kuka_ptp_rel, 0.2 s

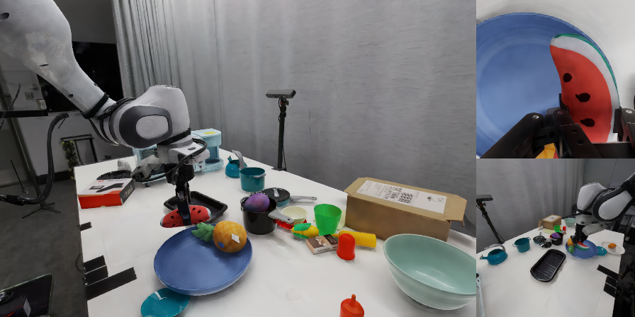R joints 2 13 8 -129 -6 144 37, 537 90 103, 2 -2 -100, 39 92 -1, 39. Camera 353 -469 440, 52 80 -29, 83 -56 -5

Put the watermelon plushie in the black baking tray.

PTP_REL {A1 4.94, A2 4.71, A3 -0.41, A4 7.26, A5 -0.82, A6 -2.63, A7 18.04}
GRIP(0.2)
